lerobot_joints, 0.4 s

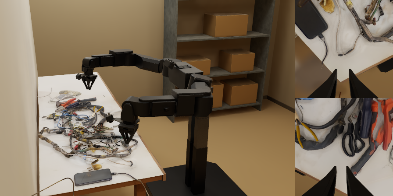R joints -95 50 91 -71 -94 17 89, 642 -342 130, 7 6 -100, 62 -78 0, 17. L joints 104 -64 -102 67 97 -31 -89, 583 475 138, 7 -5 -100, -55 -83 1, 21. Torso joints 140. Base. Camera 885 1707 798, -28 -90 -34, -95 30 0
{"right_j1.pos": -95.5, "right_j2.pos": 50.4, "right_j3.pos": 90.7, "right_j4.pos": -71.3, "right_j5.pos": -93.5, "right_j6.pos": 17.3, "right_j7.pos": 89.3, "right_grip.pos": 17, "left_j1.pos": 103.8, "left_j2.pos": -64.4, "left_j3.pos": -101.5, "left_j4.pos": 67.5, "left_j5.pos": 97.5, "left_j6.pos": -31.0, "left_j7.pos": -88.9, "left_grip.pos": 21, "t1.pos": 140.0, "forward.pos": 0.0, "left.pos": 0.0, "turn_left.pos": 0.0}

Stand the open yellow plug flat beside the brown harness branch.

{"right_j1.pos": -95.5, "right_j2.pos": 50.4, "right_j3.pos": 90.7, "right_j4.pos": -71.3, "right_j5.pos": -93.5, "right_j6.pos": 17.3, "right_j7.pos": 89.3, "right_grip.pos": 18, "left_j1.pos": 103.8, "left_j2.pos": -64.4, "left_j3.pos": -101.5, "left_j4.pos": 67.5, "left_j5.pos": 97.5, "left_j6.pos": -31.0, "left_j7.pos": -88.9, "left_grip.pos": 21, "t1.pos": 140.0, "forward.pos": 19.9, "left.pos": 0.0, "turn_left.pos": 0.0}
